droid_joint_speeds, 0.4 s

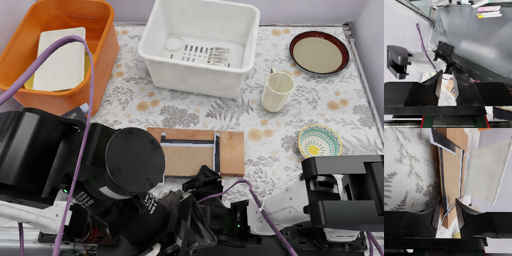R joints 90 100 29 27 50 -35, 145 -3 37, 77 46 -45, 52 -3 85, 35. L joints -95 69 93 -63 24 62, -70 4 361, -46 -66 -59, -36 75 -56, 26. Camera -118 8 775, 48 2 -88, 3 -100 -1

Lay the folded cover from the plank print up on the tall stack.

[0.00, -0.09, 0.05, -0.15, -0.01, -0.01, 0.87, -0.01, 0.00, 0.01, 0.00, 0.02, 0.01, 0.72]
